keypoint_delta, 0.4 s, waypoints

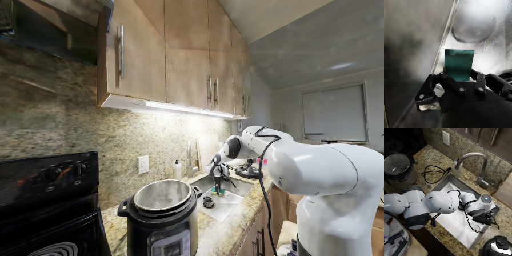R 228 565 1053, 6 99 14, -40 15 -90, 64. Camera 582, 0 -2 100, 100 3 0

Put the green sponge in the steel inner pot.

R490424484494502481509496514
